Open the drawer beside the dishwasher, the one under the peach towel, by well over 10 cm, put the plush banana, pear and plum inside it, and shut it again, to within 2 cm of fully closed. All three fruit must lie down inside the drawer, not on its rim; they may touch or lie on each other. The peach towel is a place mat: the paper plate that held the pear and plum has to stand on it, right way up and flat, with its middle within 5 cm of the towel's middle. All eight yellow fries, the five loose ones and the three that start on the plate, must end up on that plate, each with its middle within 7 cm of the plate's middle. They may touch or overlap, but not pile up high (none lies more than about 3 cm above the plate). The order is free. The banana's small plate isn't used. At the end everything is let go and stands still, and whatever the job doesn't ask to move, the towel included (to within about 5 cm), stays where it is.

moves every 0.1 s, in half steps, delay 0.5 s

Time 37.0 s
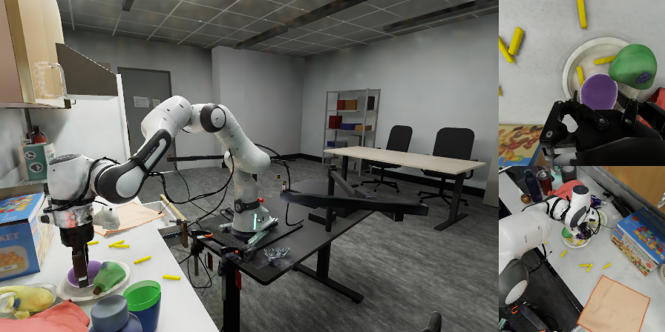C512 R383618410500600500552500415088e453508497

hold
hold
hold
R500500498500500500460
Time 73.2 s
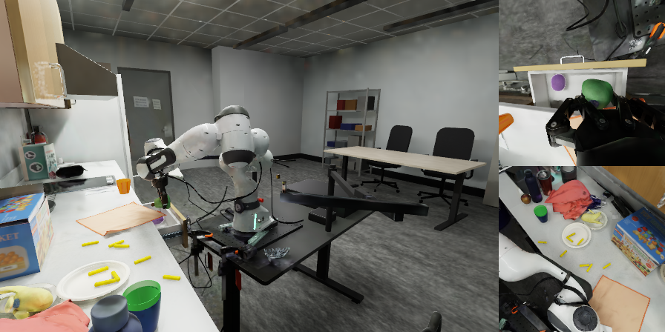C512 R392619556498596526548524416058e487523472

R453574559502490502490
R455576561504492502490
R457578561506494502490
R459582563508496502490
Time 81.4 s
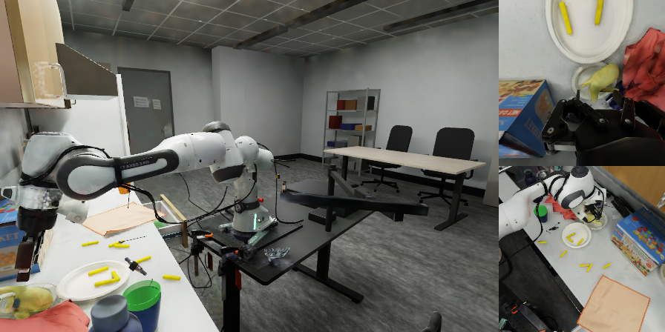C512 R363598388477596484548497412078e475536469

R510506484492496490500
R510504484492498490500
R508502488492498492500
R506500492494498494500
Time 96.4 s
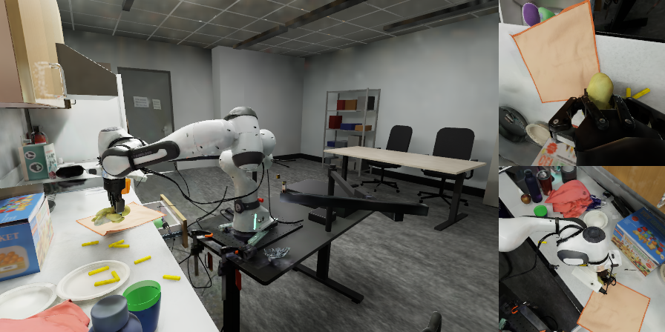C512 R368603492486597518567522430046e496524470

R548486631516456486490e516502500
R550486625516458484490e514502500
R553486617514460484490e514502500
R553486607512464486490e514500500
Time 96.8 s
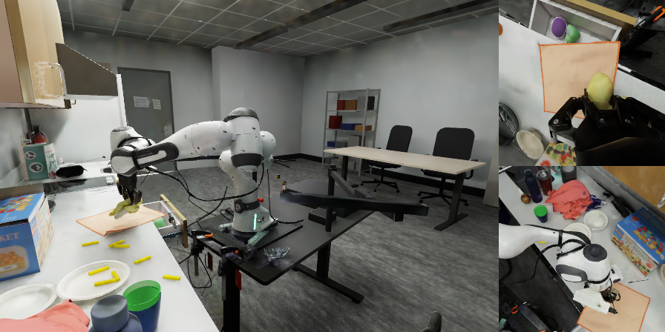C512 R373602516490596526586522453046e496524470

R551486599510466486490e514500500
R549486589508468488490e514500500
R545486579508470488490e514500500
R541486571506474490490e514498500
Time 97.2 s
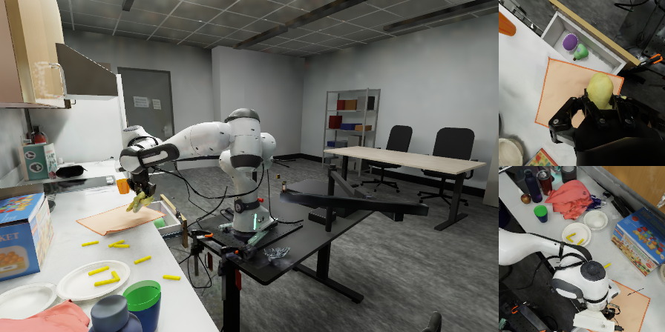C512 R379601532493595531594516471046e496525470

R537488560506478492490e514498500
R531488552504482496490e514496502
R523490542502486498490e512496502
R518490530502490500490e512496502
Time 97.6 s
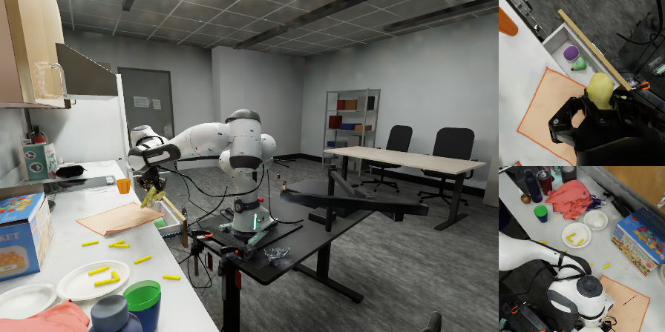C512 R386601545497594535599507488046e496526470

R512490520502494502490e512494502
R506490514502496504490
R504490512
R504490512500496506490
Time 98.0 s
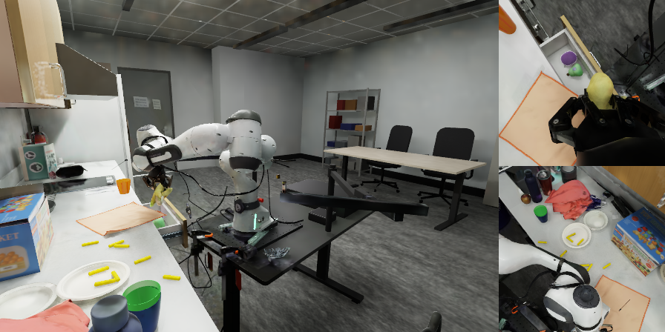C512 R392600553500593537600501499046e496526469

R504490510
R506492508
R506496500
R504500496
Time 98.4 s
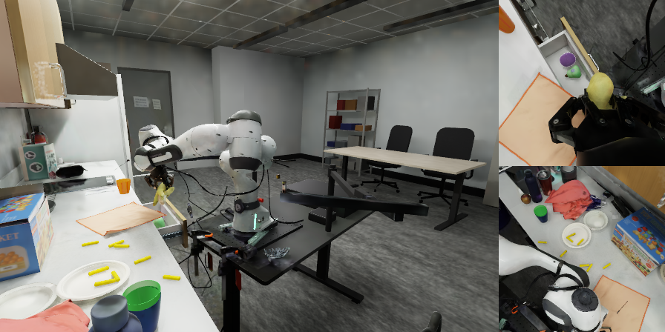C512 R393600554500593538600499501046e496527469

R500502494
R498504496
R496504496
R496504498
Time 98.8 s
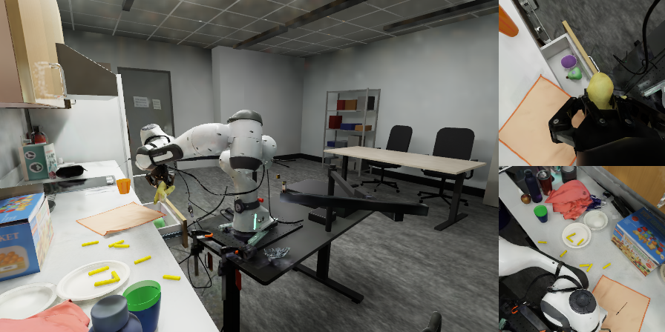C512 R393599556498592538600501502046e497526469

R496504498
R496502498
R496502498
R496502500
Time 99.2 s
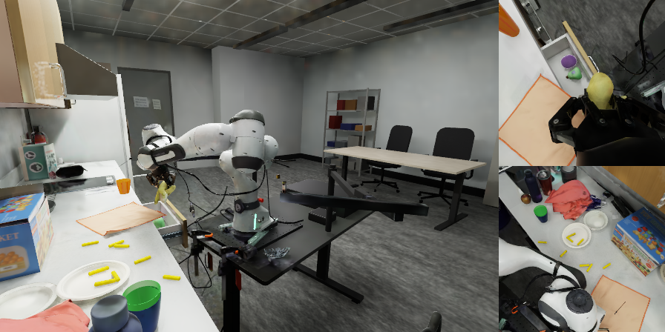C512 R394598556497592539600502503046e499526469

hold
hold
hold
hold
hold
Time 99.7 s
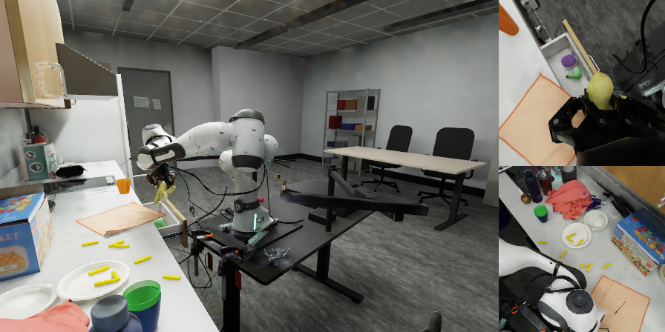C512 R394599556497593538600502503046e499525470

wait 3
R492512508504504502490
R488524516508508504490
R482546534514516508490
R477562548520524510490
R473572556524528512490
R471574562526530514490
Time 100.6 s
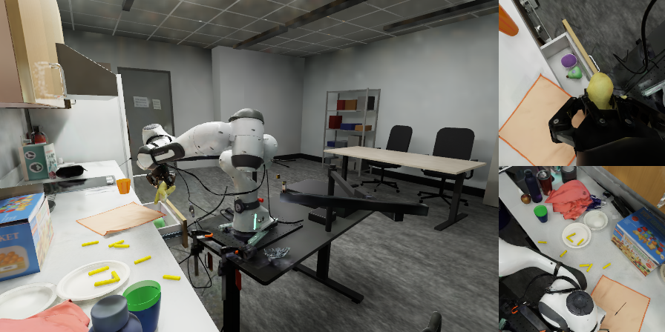C512 R393599556497593537600502502046e497526470

R471572566528532514490
R469574562522530516490
R467576556514530516490
R465580544496526516490
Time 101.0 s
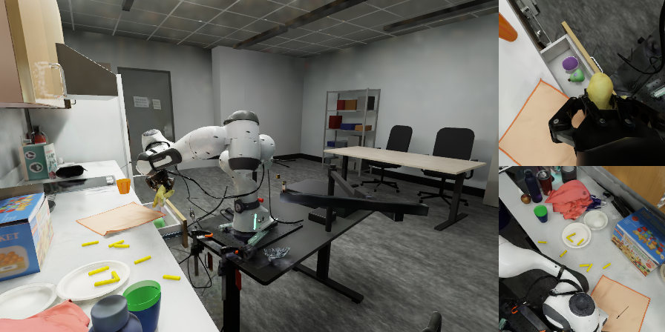C512 R391606559496591541600506496046e494528469

R464584534480524516490
R462586526468522518490
R462588520460520517490
R474592500458518515490
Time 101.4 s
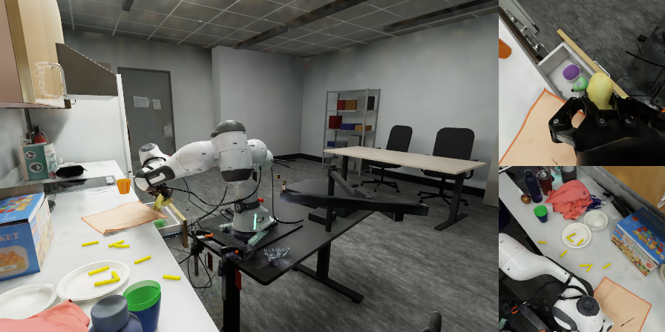C512 R386619567496587549597515482046e483537467

R486592484456520515490
R504588462458522513490
R519586448462522512490
R527574446468520510490
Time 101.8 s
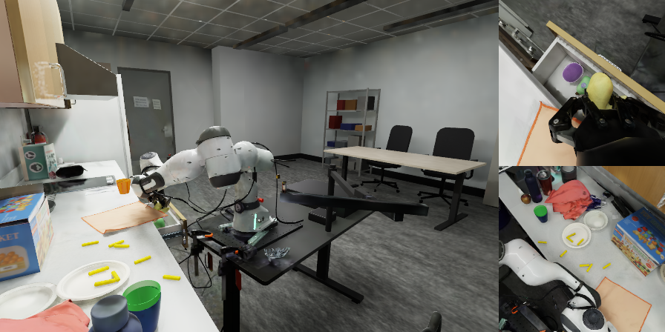C512 R381630571493591542593521470046e472540469

R529564452474518506490
R528548466480512504490
R528536478486510502490
R526524490490506500521
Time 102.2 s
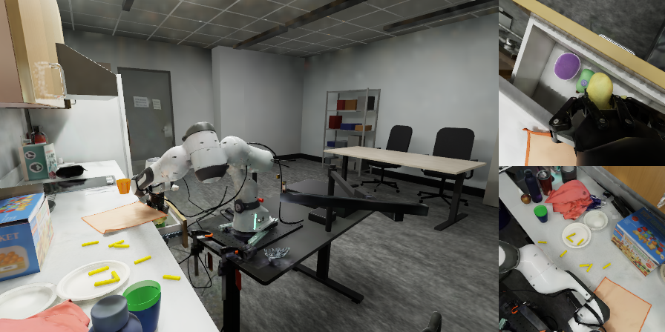C512 R378645569488597521586520453045e460536475

R524514496494504500521
R524508500496502498521
R524506502498500498515
R524508504500500496506
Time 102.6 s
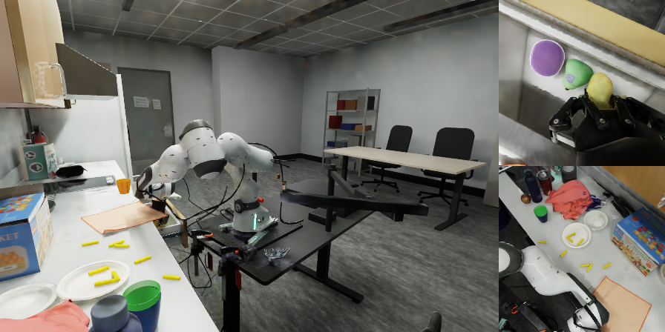C512 R379653563486598511581518445045e458534477

R526508504
R522506504
R500500500500500500500
R500500500
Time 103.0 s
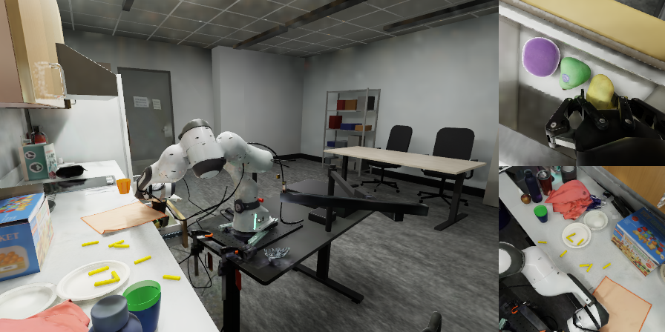C512 R379654561485598509580518442064e457534477

hold
hold
hold
hold
